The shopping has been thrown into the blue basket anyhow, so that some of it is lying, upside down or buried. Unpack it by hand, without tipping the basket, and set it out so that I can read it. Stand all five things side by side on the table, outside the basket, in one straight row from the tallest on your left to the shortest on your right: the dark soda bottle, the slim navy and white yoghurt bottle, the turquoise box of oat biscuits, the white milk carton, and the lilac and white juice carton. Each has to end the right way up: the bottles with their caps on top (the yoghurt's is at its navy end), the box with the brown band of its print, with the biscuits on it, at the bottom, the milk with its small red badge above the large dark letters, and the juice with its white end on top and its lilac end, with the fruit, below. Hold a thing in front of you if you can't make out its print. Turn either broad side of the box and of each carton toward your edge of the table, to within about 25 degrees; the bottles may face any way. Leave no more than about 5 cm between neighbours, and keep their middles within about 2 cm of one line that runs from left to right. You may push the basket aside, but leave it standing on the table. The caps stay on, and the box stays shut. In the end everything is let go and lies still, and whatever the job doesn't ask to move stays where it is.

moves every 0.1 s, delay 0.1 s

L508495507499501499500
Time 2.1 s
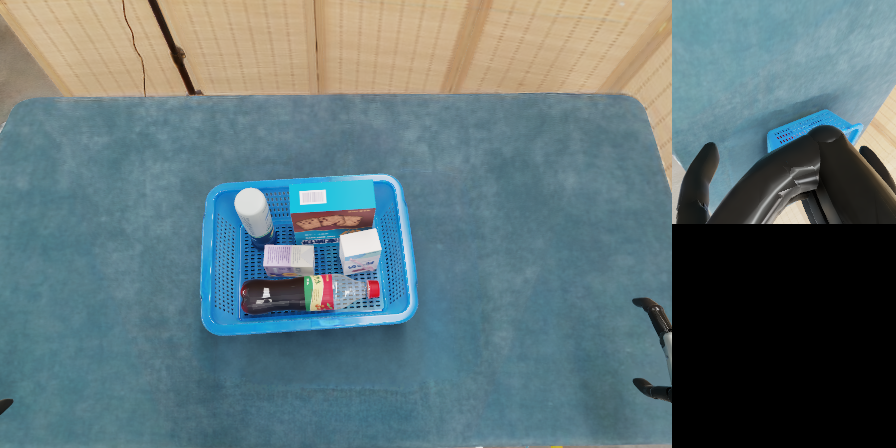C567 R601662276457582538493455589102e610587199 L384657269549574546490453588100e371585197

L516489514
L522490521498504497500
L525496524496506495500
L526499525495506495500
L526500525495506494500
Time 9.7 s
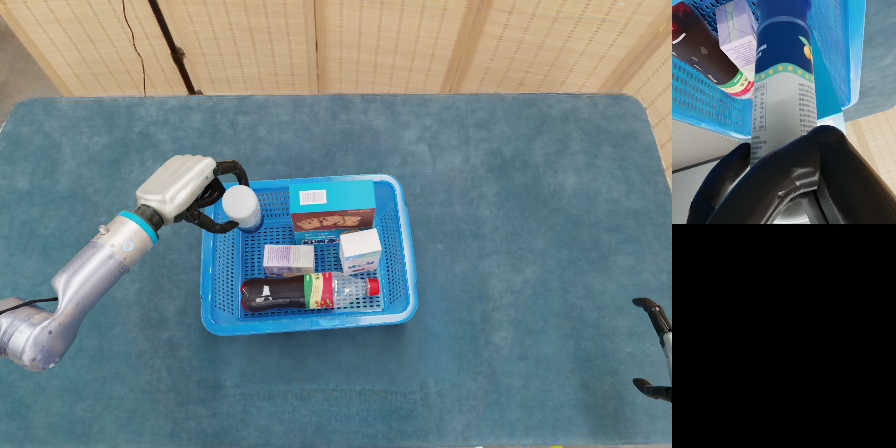C567 R601662276457582538493455589102e610587199 L459656326578563493528476593047e393583248

L494482482515506509490
L491483477515506510490
L489486475515506510490
L486493474514505512490
L485497473513505513490
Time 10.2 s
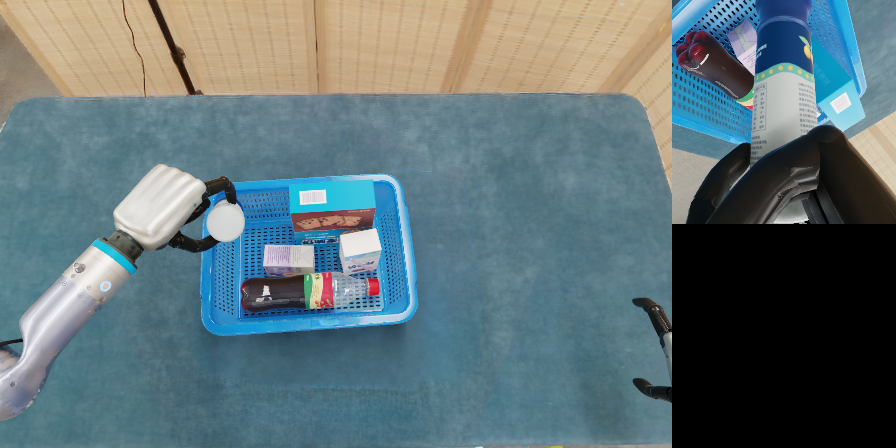C567 R601662276457582538493455589102e610587199 L455648316565576504543459580047e388579242

L482503472512504513490
L480508472512504515490
L480514472509503514490
L481516474508503513490
L482520475507502513490
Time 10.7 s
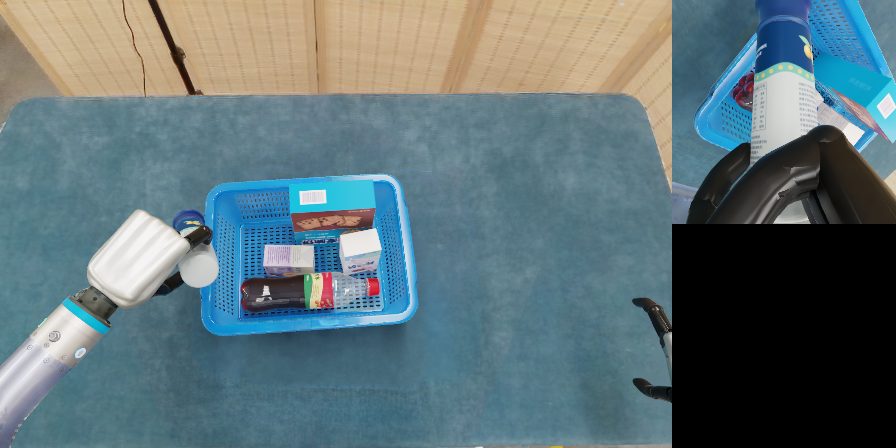C567 R601662276457582538493455589102e610587199 L445652302543588517560457568047e382579236

L484522476506502513490
L485524476505502512490
L485524477505502512490
L485526477504502512490
L485526478504502512490
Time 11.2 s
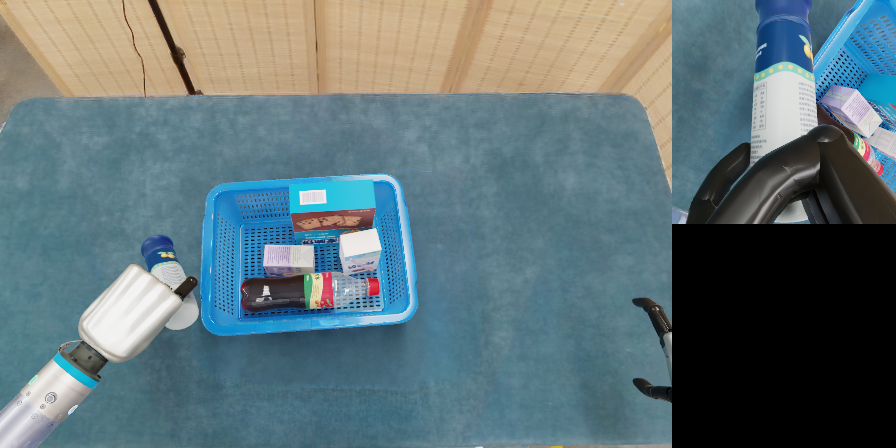C567 R601662276457582538493455589102e610587199 L436663291521594527572466561047e378586230

L486526478504502512490
L486526478504502512490
L486526478503502512490
L486527478503502512490
L487527478504502513490
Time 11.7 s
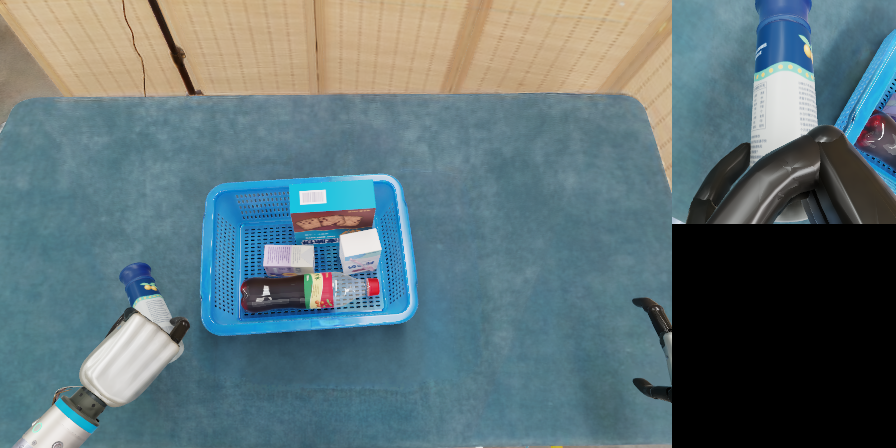C567 R601662276457582538493455589102e610587199 L428676281500594534580479556047e376595225

L487527477504502513490
L488527478503502512490
L488527480503502512490
L494517487501501506490
L497514490501501504490
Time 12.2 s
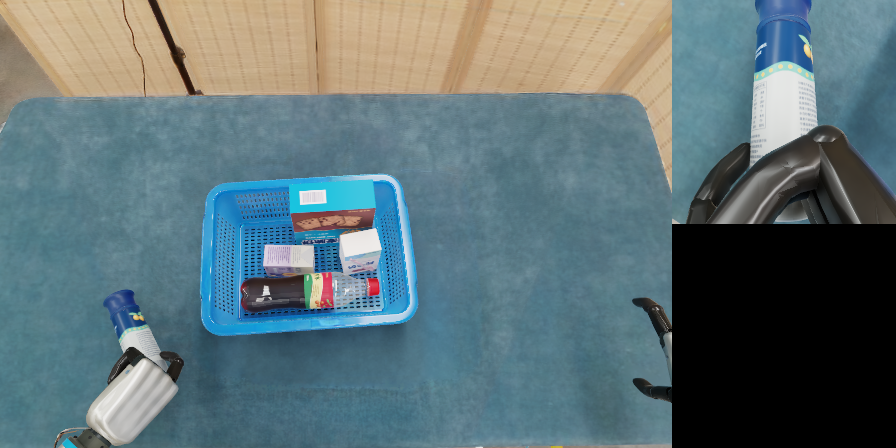C567 R601662276457582538493455589102e610587199 L421688271481589540585495553047e375605218

L496516491502501506490
L497514491501501504490
L499513493500501502490
L500513495500501502490
L500512495500501502490
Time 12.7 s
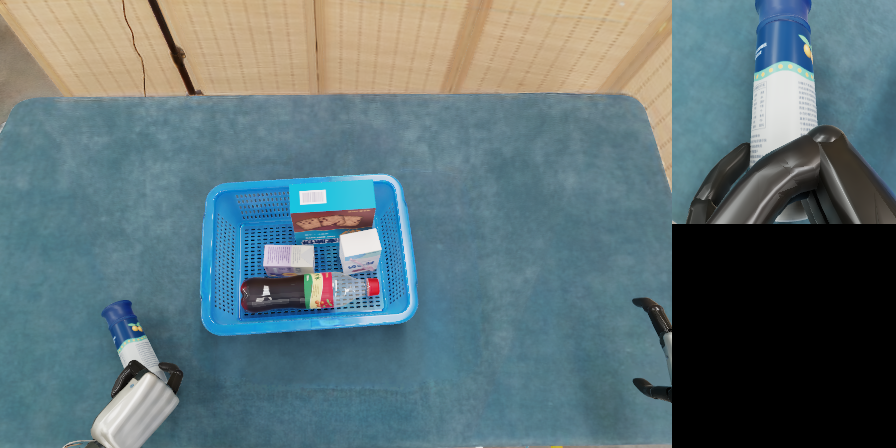C567 R601662276457582538493455589102e610587199 L419695268475587542585499552047e376610216

L501510497
L501509498
L502508498
L502506498
L502506498
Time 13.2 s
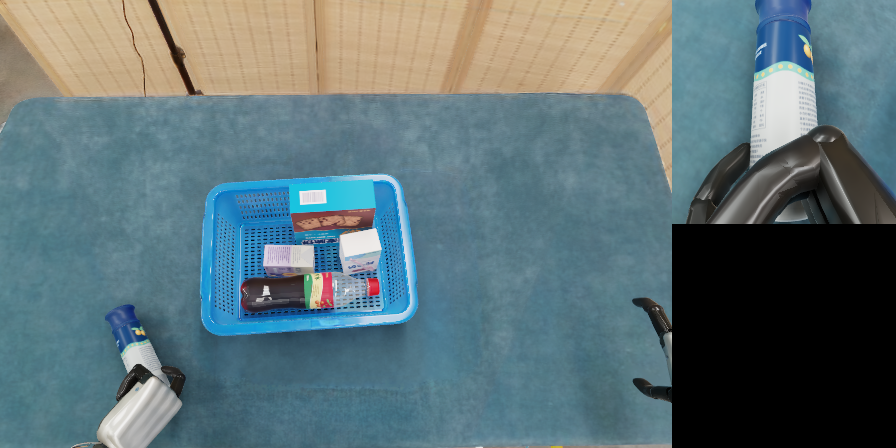C567 R601662276457582538493455589102e610587199 L418699267474587543586500552047e378614215

L502507499
L502507499
L502504499
L502502498
L502501498
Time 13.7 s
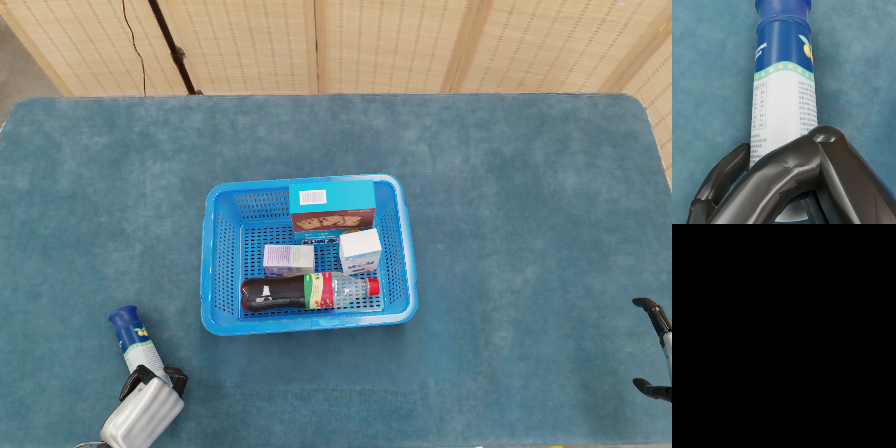C567 R601662276457582538493455589102e610587199 L419701268474587543586500552047e378616215

L502501498
L502501498
L501502498
L501501499
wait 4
L500501499500500500540
L500500499500500500540
L500500500500500500528
L500500500500500500507
L499493500
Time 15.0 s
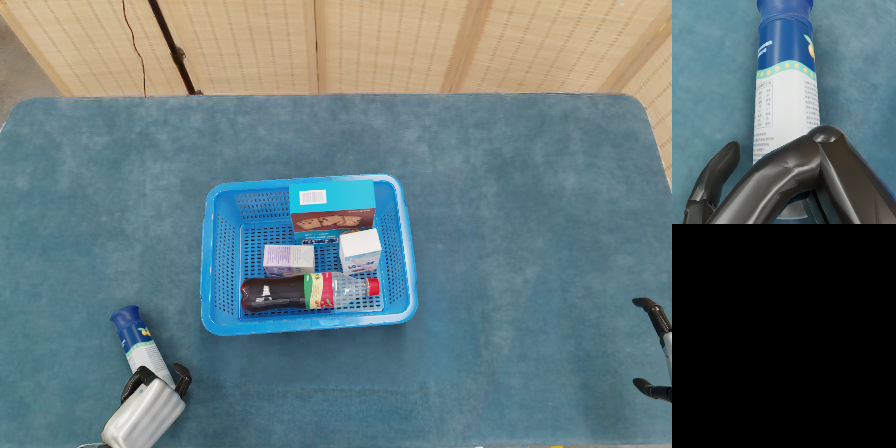C567 R601662276457582538493455589102e610587199 L419701267475587543586500551072e378615215

L499486500
L495478505495501497500
L492473509491502492500
L487478516488502491505
L488488517486502490505
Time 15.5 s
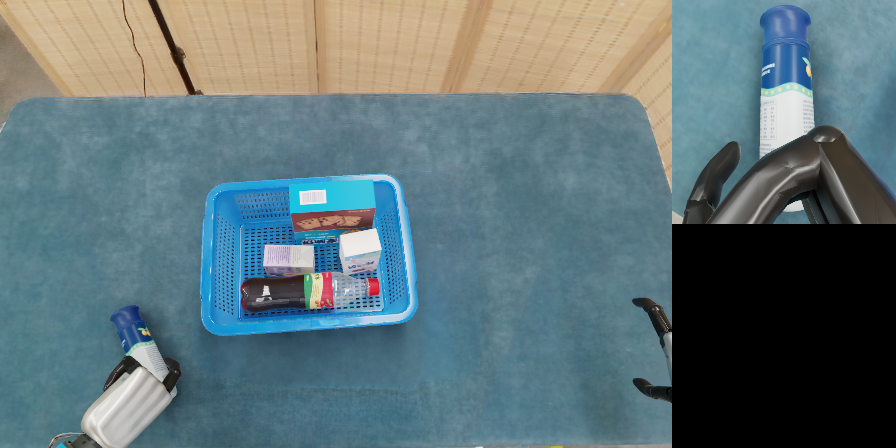C567 R601662276457582538493455589102e610587199 L417693269484593534586497551072e376603220

L488490518486502491508
L487490518485502492508
L489489517484501493506
L490489516485501494500
L492488513484501494500
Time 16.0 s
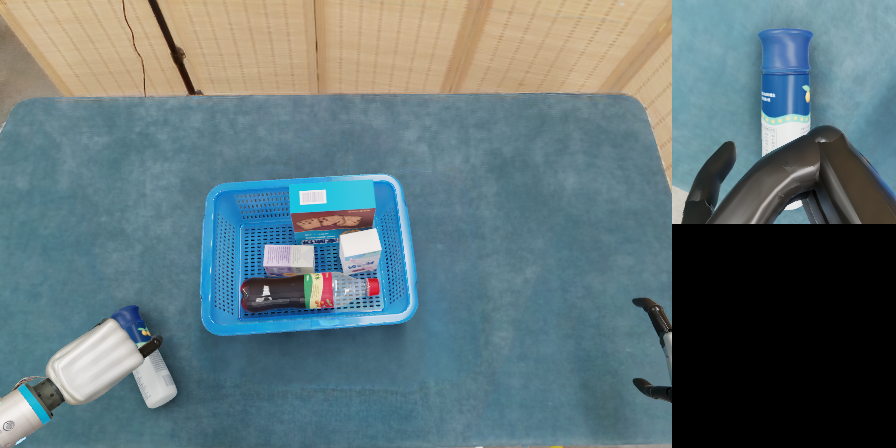C567 R601662276457582538493455589102e610587199 L413687277504600504585495552078e379588232

L492487512484501494500
L494494510488501496500
L496502507492501498500
L500506502493500498500
L501506501497501499500
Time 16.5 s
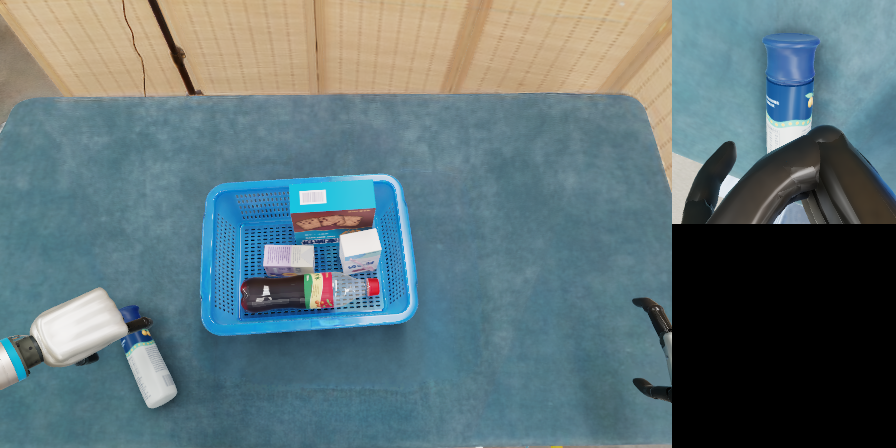C567 R601662276457582538493455589102e610587199 L410685281513597480585500553078e384583239

L501507501
L501506500
L500503499
hold
hold
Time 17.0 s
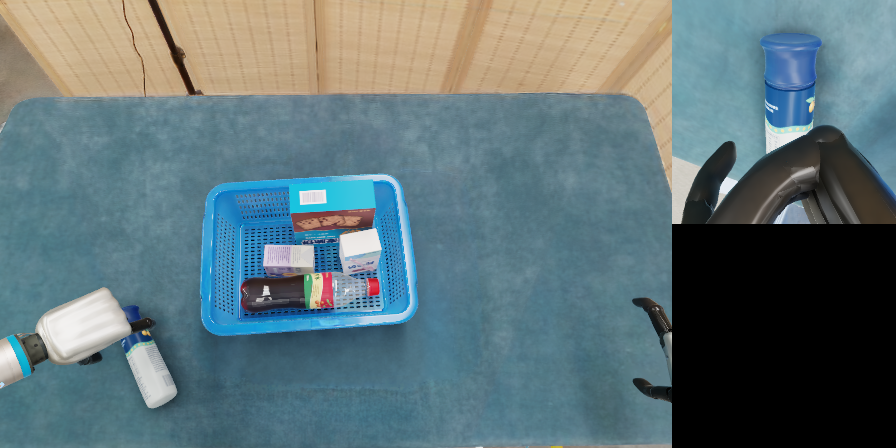C567 R601662276457582538493455589102e610587199 L410687281514597478585500553079e384587240

hold
L502511501
L503522501
L503524500
L501520500
L501516500
L501514500
